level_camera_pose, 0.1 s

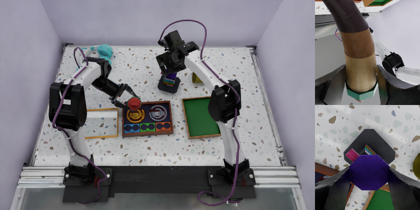R 71 839 636, -24 87 42, 89 2 45, 62. L -87 790 437, 79 54 -30, 54 -36 76, 49. Camera 964, 1 88 48, 100 -1 0
R518710409476587542589502545062 L478698359579554470554464576049

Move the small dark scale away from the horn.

R518709406476588542588502547020 L478698359579553470553464576007
